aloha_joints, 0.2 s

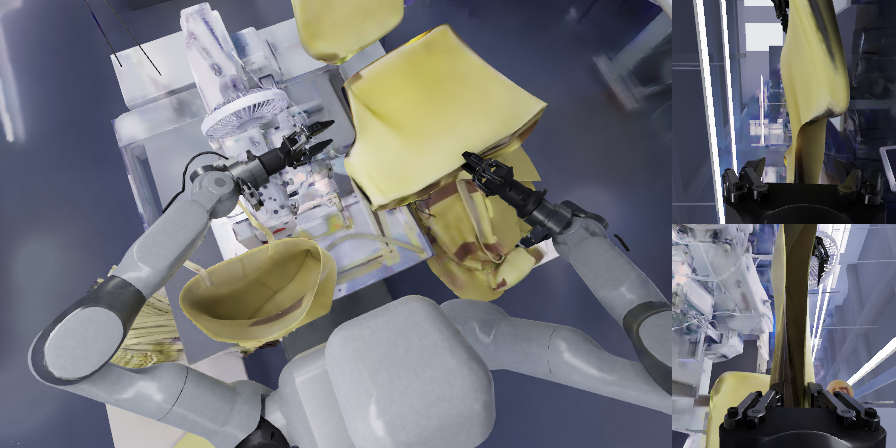R joints -39 -65 -47 128 -12 38 65, 343 -385 838, 90 44 -5, 5 1 100, 25. L joints 108 63 -70 -100 -18 -28 -28, 502 -140 848, 15 -99 -7, -2 7 -100, 78. Camera 120 9 1594, 24 -10 -97, -39 -92 0
[1.883, 1.106, -1.226, -1.737, -0.317, -0.496, -0.490, 0.87, -0.675, -1.138, -0.813, 2.232, -0.204, 0.665, 1.138, 0.28]

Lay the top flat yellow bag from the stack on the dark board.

[1.896, 1.106, -1.242, -1.728, -0.304, -0.495, -0.485, 0.88, -0.677, -1.138, -0.799, 2.230, -0.197, 0.666, 1.144, 0.00]
